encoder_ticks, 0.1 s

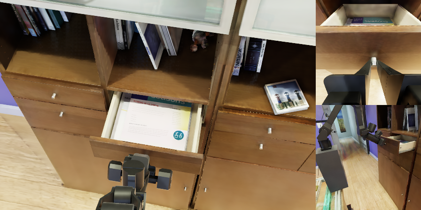R joints 6 132 46 53 4 3, 473 38 -70, 84 1 -55, 1 -100 0, 9. Camera 11 -91 1059, 51 10 -85, 18 -98 0
2120,3555,2572,2653,2098,2085,9

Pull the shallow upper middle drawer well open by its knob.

2124,3541,2533,2677,2107,2087,0
